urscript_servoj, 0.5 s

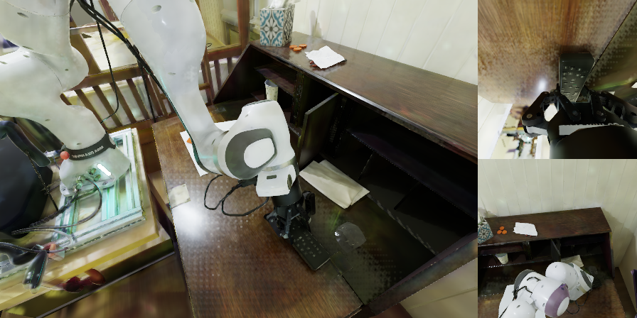R joints -36 40 -15 -112 -63 170 103, 435 -507 19, 3 -50 -87, 100 6 0, 54. Camera 241 -650 523, 26 66 -71, 89 -44 -8
servoj([-0.6229, 0.6986, -0.2576, -1.9496, -1.0943, 2.9603, 1.7993])
rq_move(98)

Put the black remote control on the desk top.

servoj([-0.7040, 0.4227, -0.1109, -2.0760, -0.9244, 2.8160, 1.5294])
rq_move(213)
